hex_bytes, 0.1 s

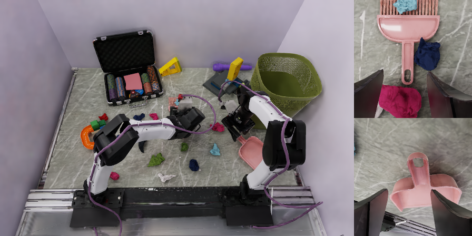R 304 868 445, -8 100 3, 80 5 59, 60. L 41 869 530, -3 54 84, 100 2 3, 59. Camera 947, 2 85 52, 100 -3 0

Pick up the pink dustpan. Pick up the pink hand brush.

7FB80C80B8007EC7D95337ED7FB80D8177F9820559
